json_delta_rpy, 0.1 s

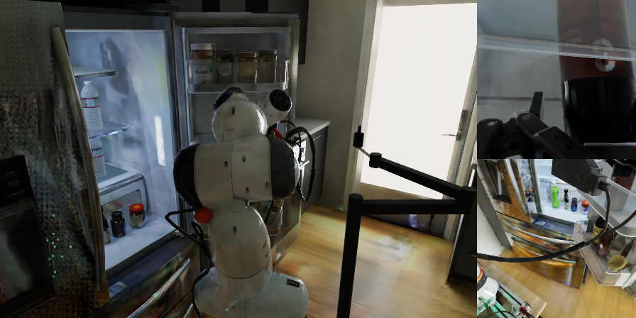R 410 -436 436, 74 -41 -53, 48 88 0, 80. Camera -406 456 789, 65 -68 -34, -72 -69 0

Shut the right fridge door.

{"arm": {"position": {"x": -9.5, "y": 4.2, "z": 6.6}}}
